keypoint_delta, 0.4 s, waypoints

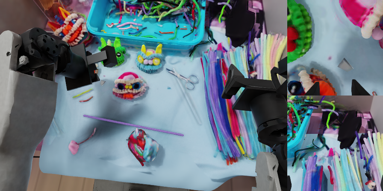R 232 357 175, 10 36 93, 99 1 -11, 89. L -160 448 217, 20 95 23, 21 19 -96, 32. Camera 510, -4 95 32, 100 4 0

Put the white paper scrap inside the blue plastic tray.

R500498501 L510548515499498452497515469
